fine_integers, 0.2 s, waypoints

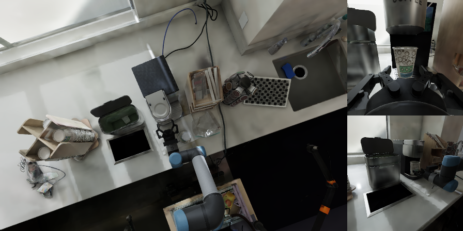R 669 71 92, 100 -8 -5, -8 -100 0, 85. Camera 534 61 1531, 11 -4 -99, -35 -93 0
66888,7069,9227,22332,-880,21332,8483

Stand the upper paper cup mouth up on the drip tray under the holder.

done
